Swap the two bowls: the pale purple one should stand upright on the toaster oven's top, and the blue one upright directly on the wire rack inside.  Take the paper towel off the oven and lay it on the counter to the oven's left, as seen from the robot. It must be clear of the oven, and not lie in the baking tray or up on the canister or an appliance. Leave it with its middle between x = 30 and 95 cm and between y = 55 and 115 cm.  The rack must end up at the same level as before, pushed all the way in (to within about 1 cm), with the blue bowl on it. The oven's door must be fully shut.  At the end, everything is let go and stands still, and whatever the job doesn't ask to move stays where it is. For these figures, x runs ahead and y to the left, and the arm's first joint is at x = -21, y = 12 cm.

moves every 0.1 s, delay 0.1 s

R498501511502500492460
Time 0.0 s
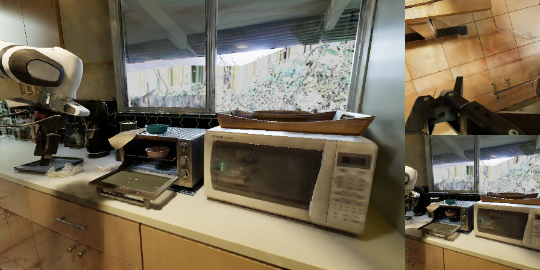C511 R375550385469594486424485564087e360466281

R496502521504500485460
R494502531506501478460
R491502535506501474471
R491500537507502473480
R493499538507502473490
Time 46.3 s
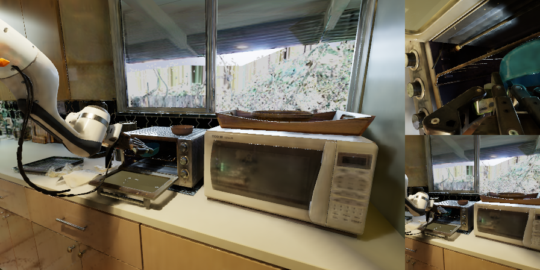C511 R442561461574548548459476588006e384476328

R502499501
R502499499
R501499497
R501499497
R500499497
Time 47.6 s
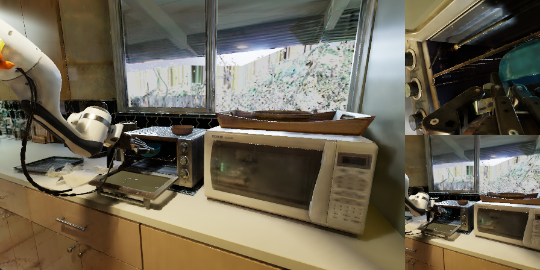C511 R442561461574547548458476588017e384476329

R499500498500500500517
R499500498500500500508
R499501498
R500500498
hold
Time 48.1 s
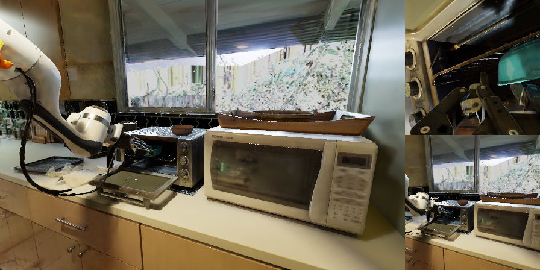C511 R442561461574547548458476588034e384476328

hold
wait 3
R495491493
R491482486
R488477477498499500500
R486477469495499499500
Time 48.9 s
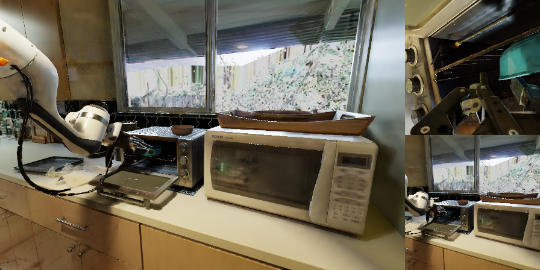C511 R441558459574547548458476587034e382474325

R487487460487497496500
R488497455481496494500
R493513458481496494500
R498523464483497494500
R504536475489498496500
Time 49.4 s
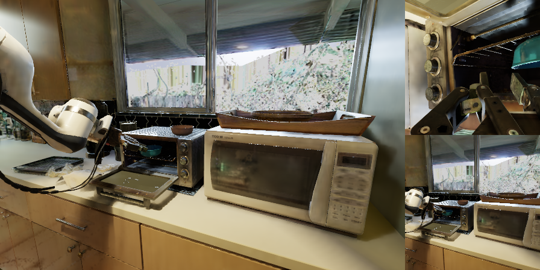C511 R437556446575549544452494588034e377470317

R510543484493500498500
R510536493496500498500
R513529507
R514523518
R516515528
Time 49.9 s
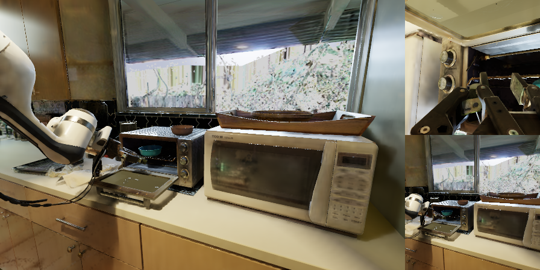C511 R439568441575551542450502587034e378471318

R516509535
R516505536502502500500
R513504530
R512504527
R510504524
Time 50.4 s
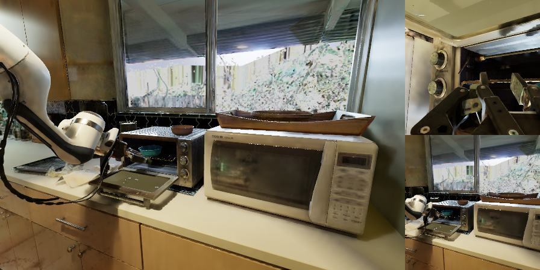C511 R443569448575551542451500587034e382474324

R510503522
R509504521
R509504520
R509504519
R508504519
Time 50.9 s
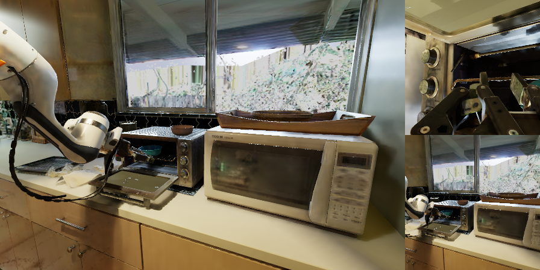C511 R444568452575550543451500587034e383475326

R507505516
R506505514
R505506511
R504506510
R504506509
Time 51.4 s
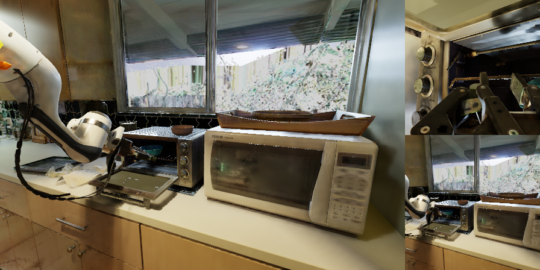C511 R445568454575550543450500587034e384476328

R504506509
R503506508
R501505507
R500503504
R499500502
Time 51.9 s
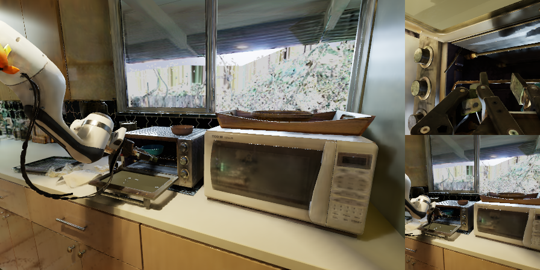C511 R446570457576550541452501587034e385478330

hold
R499498498
R500498498
R500498497
R500498497
R500498497
R500498497
R500498497
R500498497
R492497485500500500466
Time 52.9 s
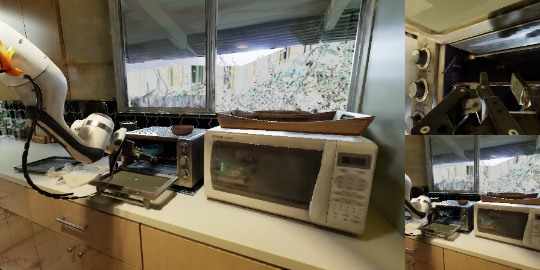C511 R446570457576550541452501588034e385478330

R484497472500500500466
R480497466500500500469
R470498464501502501479
R463499466502503501488
R461500470502504501500
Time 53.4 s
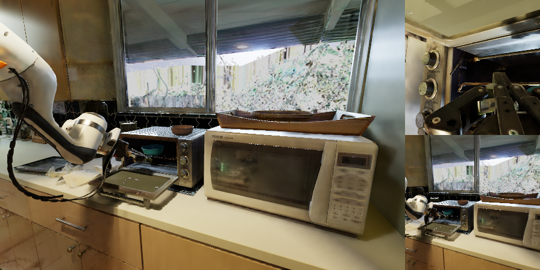C511 R440570450576551541451503587000e382475326

R456502475502504500500
R453502480502505500500
R451503483503505500500
R463502488503505500500
R463502488503505501500
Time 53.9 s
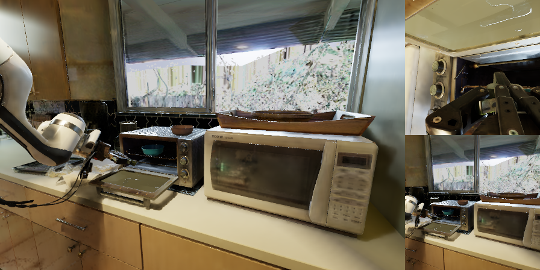C511 R422571443578551537455503589000e375472322

R463503488503505501500
R457504488503505501500
R465502490503504501500
R463502490503504500500
R462502490503505500500
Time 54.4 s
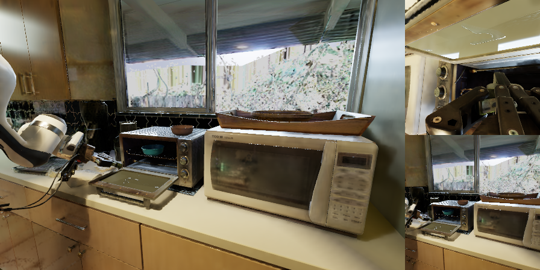C511 R409572440579551534458503591000e372471321

R457503489503505501500
R464503492503504501500
R462504493503504501500
R462505493503505501500
R456507492503505501500
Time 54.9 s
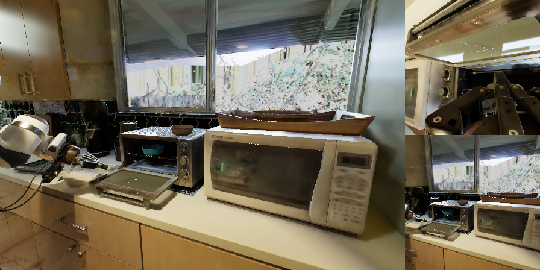C511 R396572436581550531462503592000e368471321

R464508495503504501500
R462509497503504501500
R460510498503505502500
R455511498503506502500
R462509501503505502500
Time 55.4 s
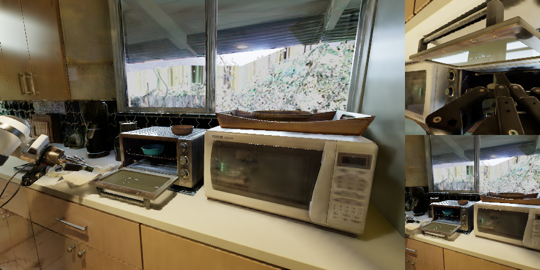C511 R381573432582550528465503594000e365472323

R462515502502505502500
R462522502502505502500
R468522503502505502500
R475534506502504502500
R483544508502504502500
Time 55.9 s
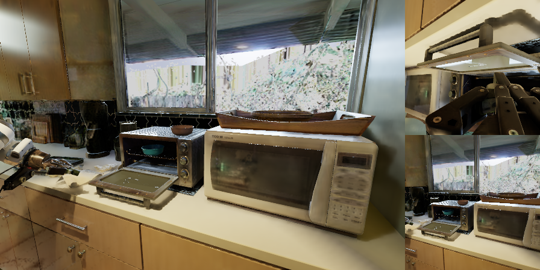C511 R369579430583550526468503595000e363475330

R490543509503504502500
R494547511503503501500
R497549514503502500500
R499543514504501500500
R509535518504501499500
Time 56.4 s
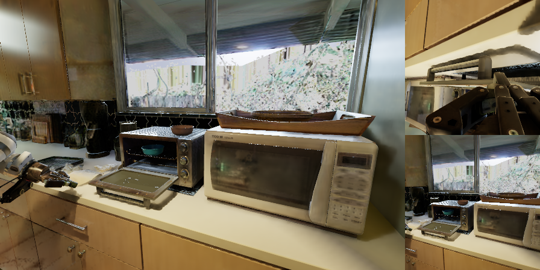C511 R368593429582552523471504595000e364480337

R519526521504501499500
R530516525504500500500
R537510528504500500500
R535501527504499502500
R532494525503499502500
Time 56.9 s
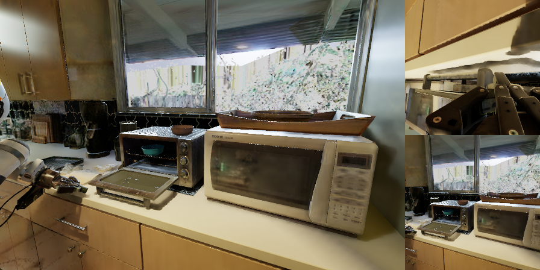C511 R378597434584549523472503596000e366483342

R519477519502498502500
R509460515502497502500
R504444514502497501500
R503435514
R505434518
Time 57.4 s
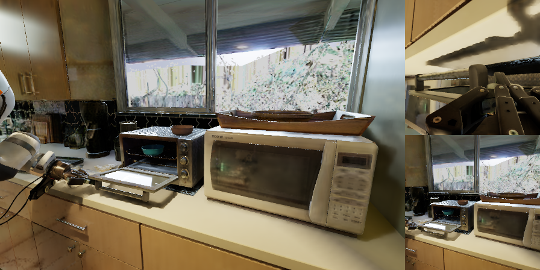C511 R384586438584549523472502596000e368480338

R507436522
R509442528
R511447533
R514453539
R515458544
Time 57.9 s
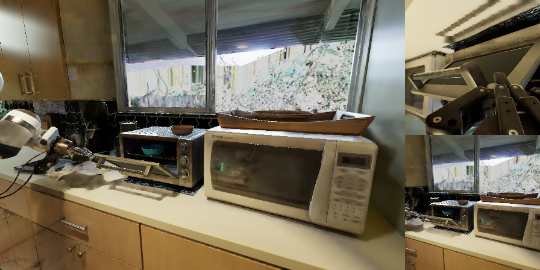C511 R387564446584549524471501596000e367476331

R517463549
R518468554
R513483544
R508496532
R504506520
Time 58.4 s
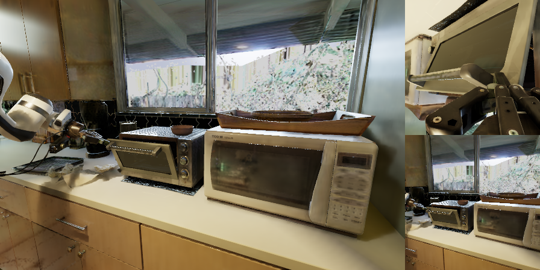C511 R392550459583550525471500596000e369477333

R501508513
R501506510
R501503508
R500501506
R500499504
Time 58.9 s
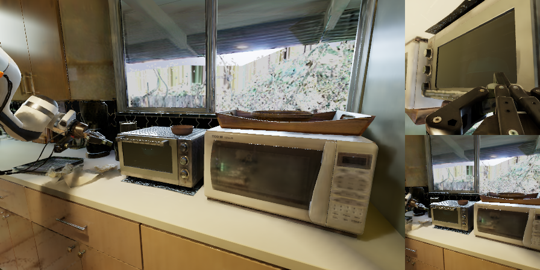C511 R393552462582551525471501596000e369479336

R499498502
R500498500
R501498499
R501499499
R501499499
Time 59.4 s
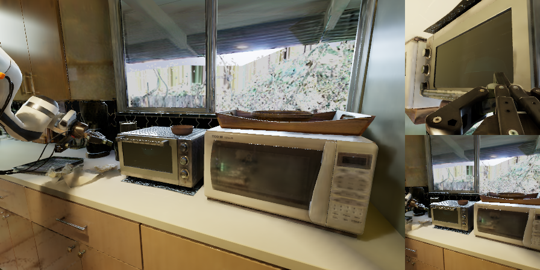C511 R392552463583551525471501596000e369480337

hold
hold
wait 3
R489495491500500500540
R480491485500500500540
R473488480500500500540
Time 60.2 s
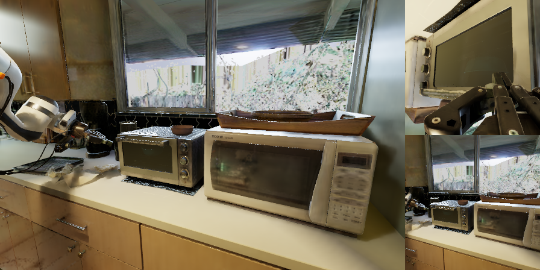C511 R391552462583550525471501596012e368479337

R477489481500500500540
R479491480500501501540
R483493480500501502540
R485495481500502502540
R486495482500502502540
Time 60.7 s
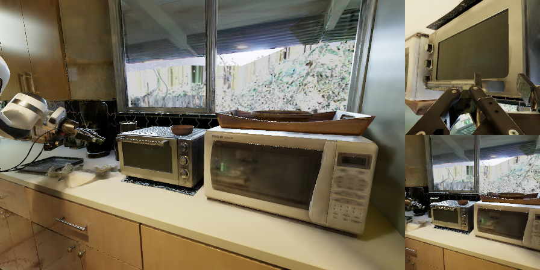C511 R384548459583549526470502595057e366478334

R488496484500502502531
R489497485501501503522
R490498485501501503513
R490498485
R489497486
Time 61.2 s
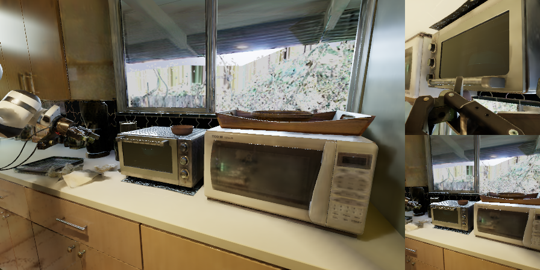C511 R380546456583549526470502595088e365477333

R491498487
R493499489
R496501490
R497502490501502502500
R497502491501502502500
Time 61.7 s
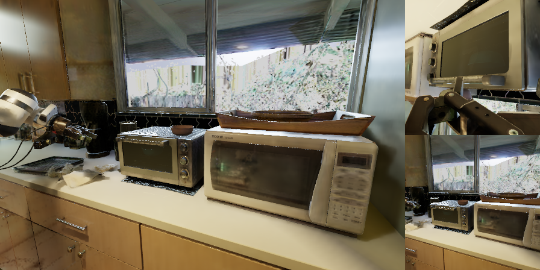C511 R379545455583549526469502595088e364476331

R497502491501502502500
R497501492
R498500494
R500499497
hold
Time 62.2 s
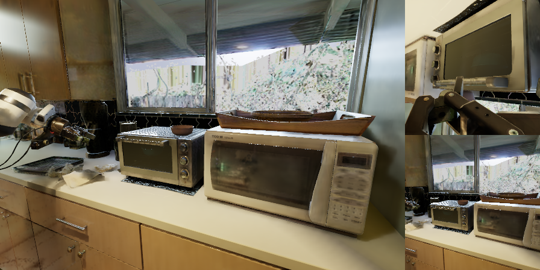C511 R378546453583550525471501596088e364476330

R502501501
R502501501
R501502502
R500501502
R499501502
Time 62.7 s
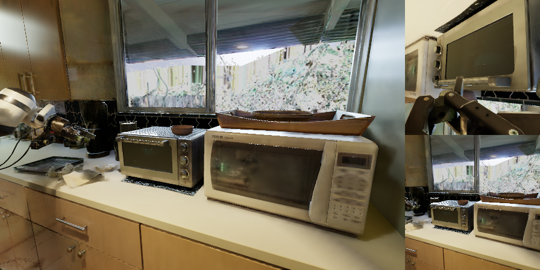C511 R378545452583550524471501596088e364475330

R499501502
R499501502
R499501502
R499501502
R499501502
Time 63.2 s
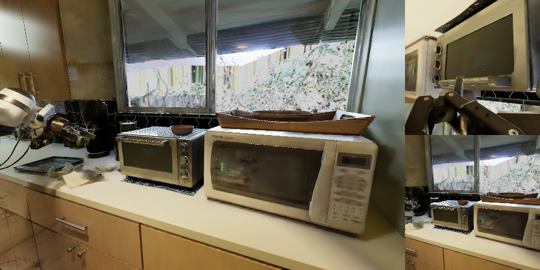C511 R378545453583550525471501596088e364475330

R499501502
R500501502
R500501502
R500501502
R500501502
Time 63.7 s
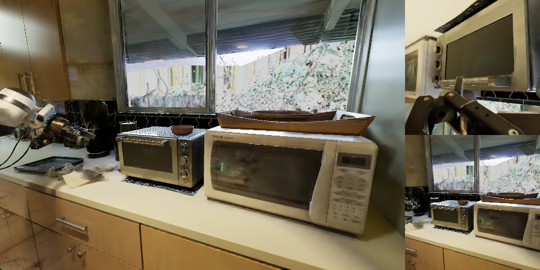C511 R378545453583550525471501596088e364475330

R500501502
R500501502
R500501502
done
